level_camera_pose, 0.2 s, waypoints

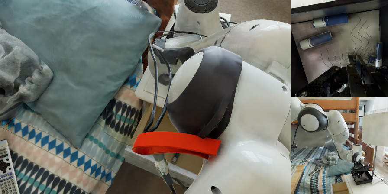R 114 947 529, 0 99 13, -59 10 -80, 10. Camera 1123, 0 91 41, 100 0 0
R528737382500599513441510420010

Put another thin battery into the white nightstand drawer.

R528736382500599513441510420000
